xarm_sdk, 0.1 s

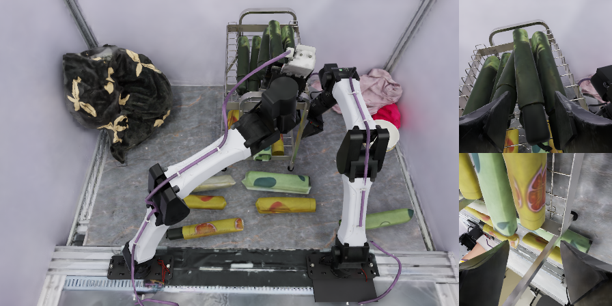R 418 -199 141, 0 55 -83, -7 -83 -55, 61. L 421 -117 424, 99 -15 8, -13 -98 -15, 51. Camera -158 12 962, 51 2 -86, 0 -100 -2
right.set_servo_cartesian([418.4, -199.1, 141.0, -146.6, 2.1, -3.3])
right.set_gripper_position(587)
left.set_servo_cartesian([421.3, -117.4, 424.3, -60.5, -80.2, -127.5])
left.set_gripper_position(494)

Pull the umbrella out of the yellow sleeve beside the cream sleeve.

right.set_servo_cartesian([416.5, -236.8, 137.2, -144.5, -4.7, 0.0])
right.set_gripper_position(630)
left.set_servo_cartesian([401.7, -106.2, 451.1, -42.7, -79.3, -143.1])
left.set_gripper_position(500)
